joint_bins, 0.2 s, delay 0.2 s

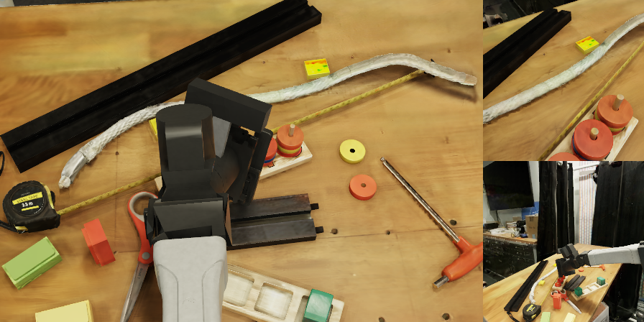R joints 10 125 109 -18 22 17, 597 52 41, 82 -24 -52, -30 -95 -5, 48. Camera 150 -1 777, 52 5 -85, 9 -100 0

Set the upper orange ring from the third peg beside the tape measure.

128 128 129 128 128 128 167
